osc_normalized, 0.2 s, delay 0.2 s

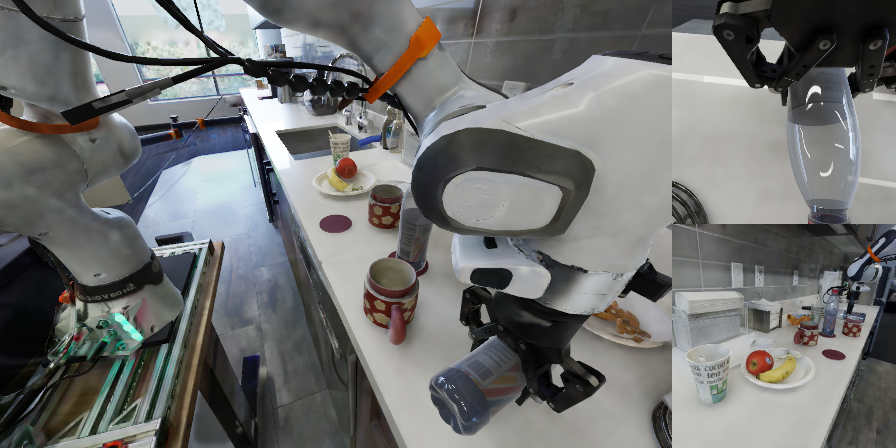R 549 -314 54, 2 -1 -100, -23 97 -1, 64. Camera 316 -445 412, 17 81 -56, 97 -22 -4

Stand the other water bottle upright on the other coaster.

[-0.003, 0.001, 0.001, 0.000, 0.000, 0.000, 0.48]
